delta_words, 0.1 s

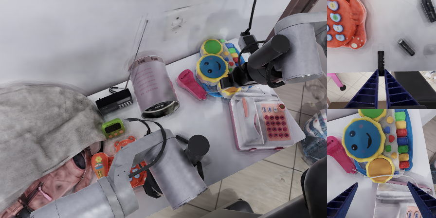R 237 648 341, -10 95 30, 98 3 21, 103. L 17 677 45, 0 100 1, 90 0 43, 13. Camera 746, 0 93 37, 100 0 0

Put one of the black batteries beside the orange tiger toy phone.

R right 0 tipaway 0 open 1 L left 2 down 1 near 17 tipnear 3 ccw 1 tipright 1 close 13
